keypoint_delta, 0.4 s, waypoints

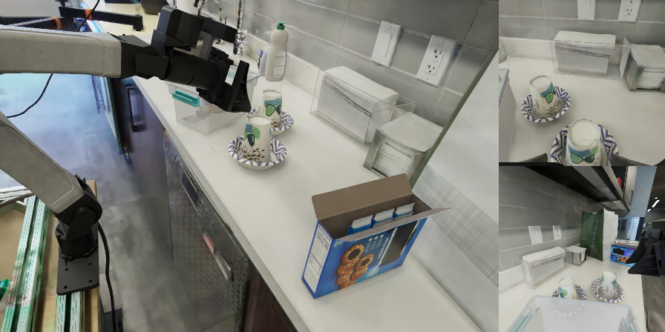R -6 290 673, 73 34 59, 62 1 -78, 74. Camera 463, 5 56 83, 100 -9 0

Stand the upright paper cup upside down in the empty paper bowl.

R501502501499501499499500499
